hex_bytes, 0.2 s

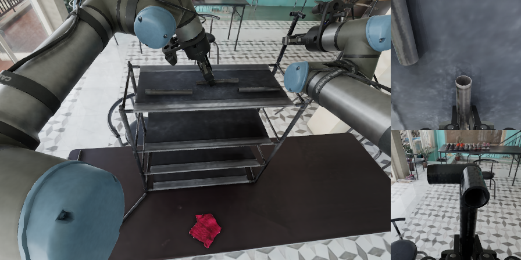R 355 294 714, -27 43 86, 95 0 30, 14. L 78 383 562, 44 90 6, -13 0 99, 14. Camera 945, 4 75 66, 100 -6 0

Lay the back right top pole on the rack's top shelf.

8847FB7BD800800800FFE800800800800800800FEC
